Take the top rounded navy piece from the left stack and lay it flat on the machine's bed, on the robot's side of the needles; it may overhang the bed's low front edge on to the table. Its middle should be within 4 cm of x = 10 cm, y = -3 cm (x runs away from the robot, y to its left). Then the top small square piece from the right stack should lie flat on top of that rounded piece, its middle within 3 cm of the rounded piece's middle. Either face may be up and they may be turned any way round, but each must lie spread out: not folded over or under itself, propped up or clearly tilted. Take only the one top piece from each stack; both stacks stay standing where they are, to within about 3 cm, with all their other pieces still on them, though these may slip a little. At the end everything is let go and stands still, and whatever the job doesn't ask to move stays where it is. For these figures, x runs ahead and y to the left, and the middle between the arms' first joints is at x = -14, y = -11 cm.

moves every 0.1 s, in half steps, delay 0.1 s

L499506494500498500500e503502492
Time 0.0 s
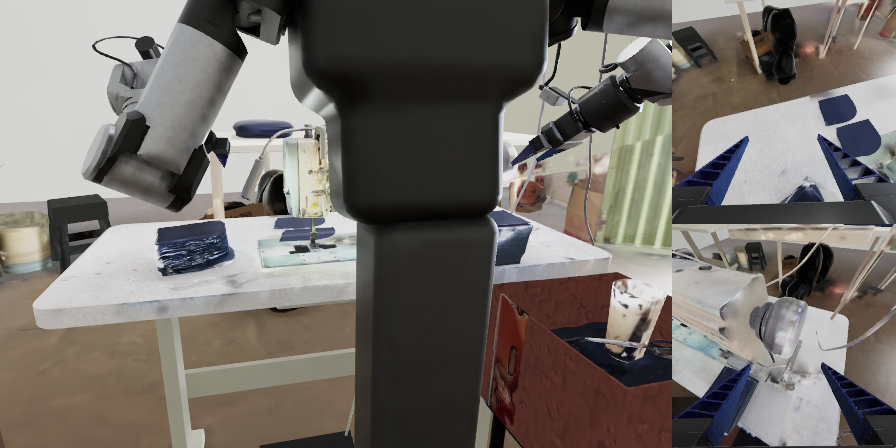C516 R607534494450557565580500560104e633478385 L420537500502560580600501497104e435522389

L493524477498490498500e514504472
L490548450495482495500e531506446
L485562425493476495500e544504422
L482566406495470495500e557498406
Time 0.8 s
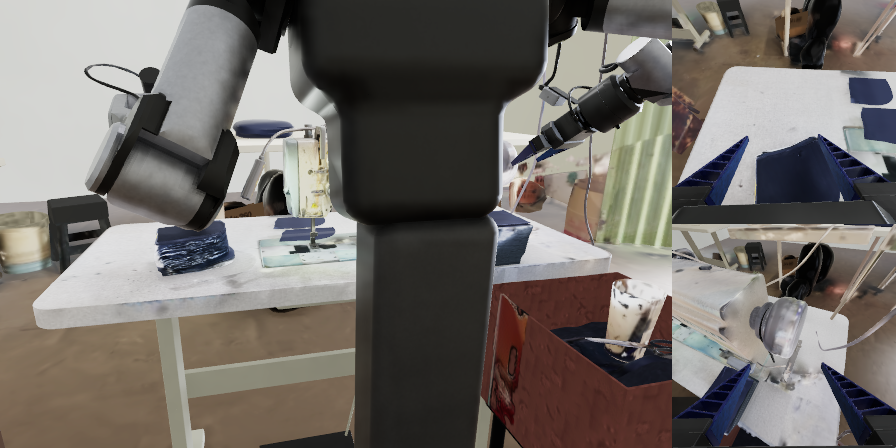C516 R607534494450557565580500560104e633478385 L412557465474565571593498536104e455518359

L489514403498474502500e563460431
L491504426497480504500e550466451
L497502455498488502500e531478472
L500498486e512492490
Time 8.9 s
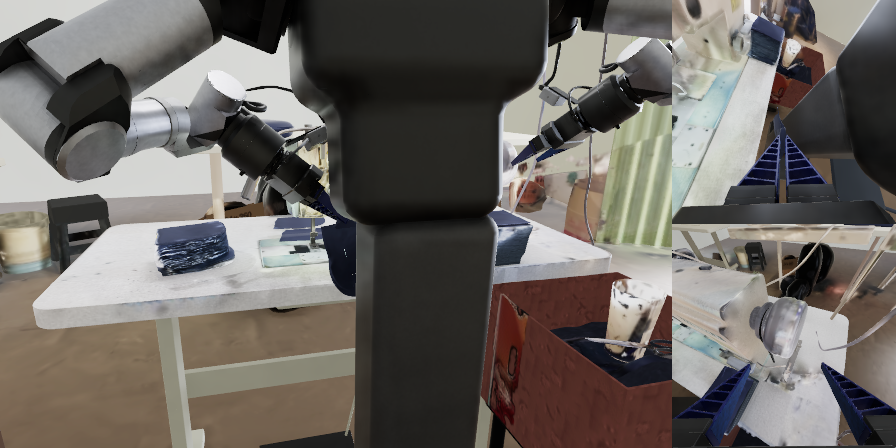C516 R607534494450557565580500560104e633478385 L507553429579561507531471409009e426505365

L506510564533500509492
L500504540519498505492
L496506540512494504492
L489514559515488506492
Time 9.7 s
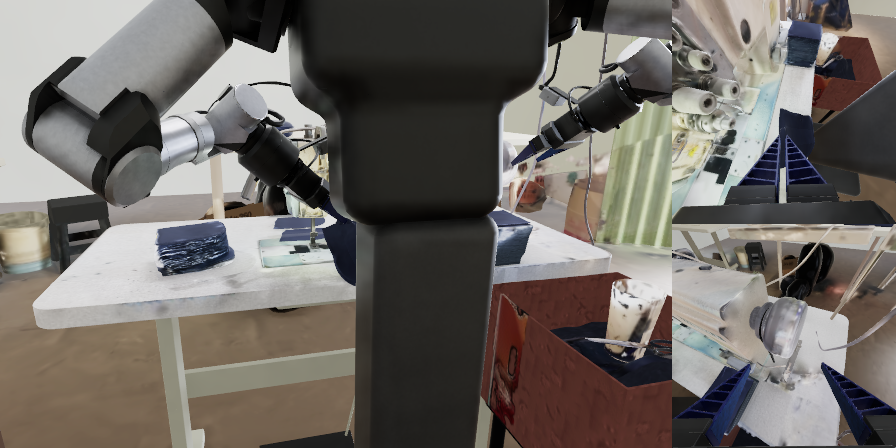C516 R607534494450557565580500560104e633478385 L503559453567564536548499412009e433513367

L489520521506482503492e522500475
L477530531513472508492
L472536524513468508492
L469534515513468508492
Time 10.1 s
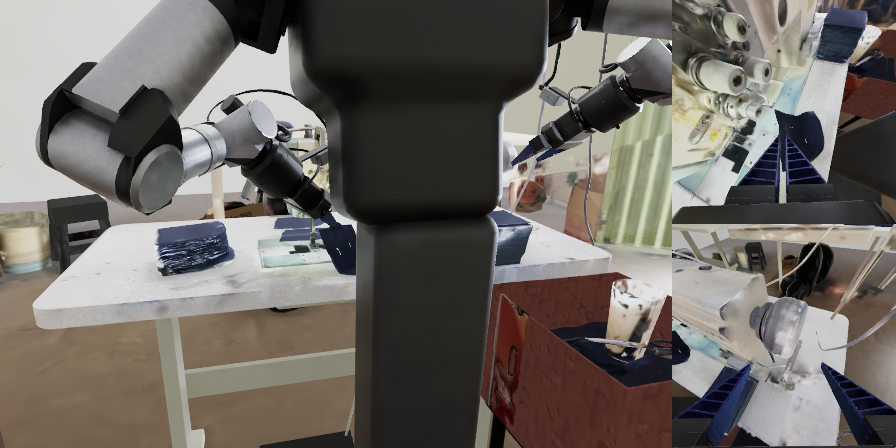C516 R607534494450557565580500560104e633478385 L498564459556564553562509422009e443514360

L462536512509468509492
L460538510507468509492
L456536509505468507492
L459534504503472505492e542492478
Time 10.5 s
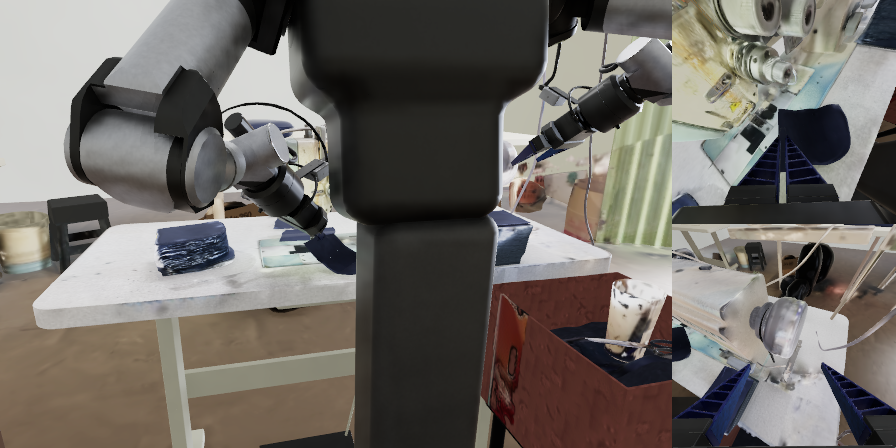C516 R607534494450557565580500560104e633478385 L488572462535563570579520442009e456512351

L465528505502478502492e526494488
L476524500500484500492
L476518500500486502492
L478516499500488502492
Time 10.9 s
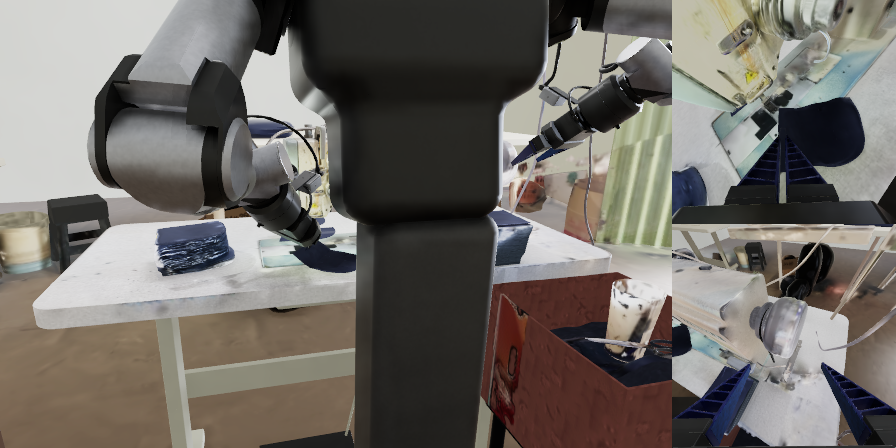C516 R607534494450557565580500560104e633478385 L483576463525563574585522452009e463511349

L484512502500490500492
L486510500500492500492
L488508500502492500492e494498499
L488508500500494500492e492498499
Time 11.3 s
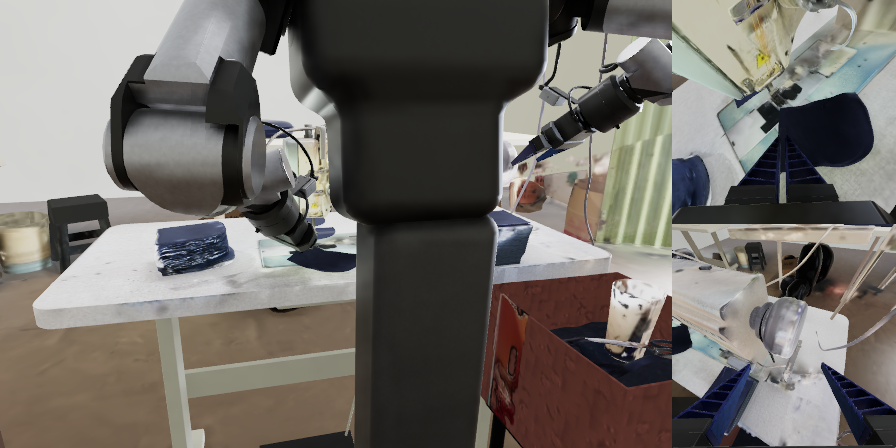C516 R607534494450557565580500560104e633478385 L479577463520562576588522458009e465511348

L494510499500496500493
L490508500
L492506499500496500493
L496504499
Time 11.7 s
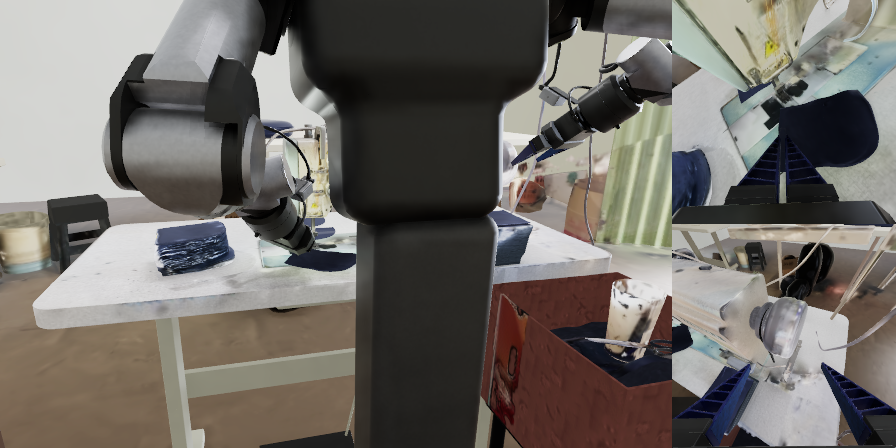C516 R607534494450557565580500560104e633478385 L478579463518562576589523460009e465511348

hold
hold
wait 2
L500500500500500500514
L500500500500500500509
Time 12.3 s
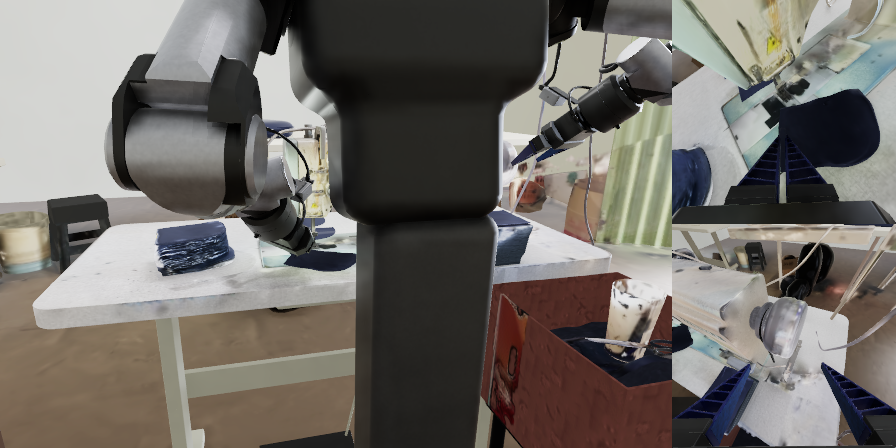C516 R607534494450557565580500560104e633478385 L478579463518562576589523460011e465511348

L500500500500500500506
hold
hold
hold
